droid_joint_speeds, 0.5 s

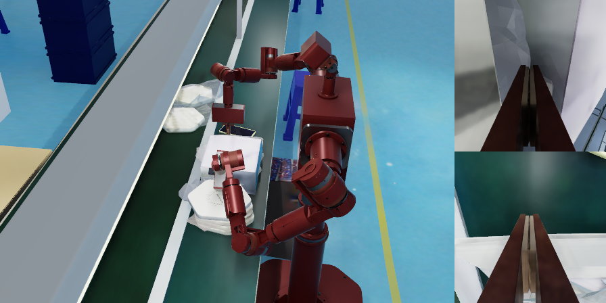R joints -38 45 44 -104 67 110 135, 388 -385 63, 0 -2 -100, -100 1 0, 0. L joints 41 93 -35 -95 -57 78 -74, 353 -24 99, 1 -71 -71, 0 -71 71, 0. Camera 122 1552 1300, 11 -82 -56, -99 -14 0

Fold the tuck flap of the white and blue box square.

[-0.03, -0.09, 0.01, -0.12, 0.06, -0.01, 0.06, 1.00, 0.00, 0.00, 0.00, 0.00, 0.00, 0.00, 0.00, 1.00]
